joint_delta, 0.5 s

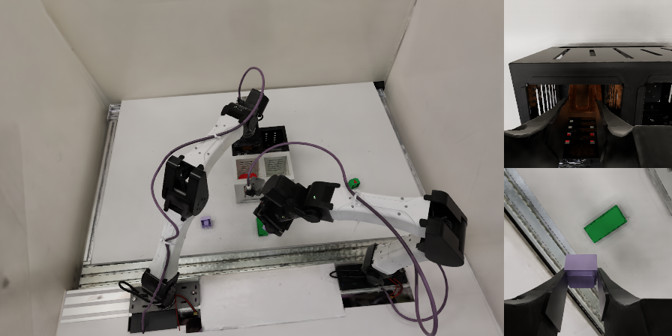R joints 60 79 56 -34 -2 8, 148 -19 116, 23 50 -84, 81 -57 -11, 31. L joints -35 134 127 -59 -17 -31, 449 24 111, 50 0 -87, -1 -100 0, 31. Camera -184 49 966, 53 -3 -85, -10 -100 -2

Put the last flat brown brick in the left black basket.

R500500500500500500489 L501498500499500500515
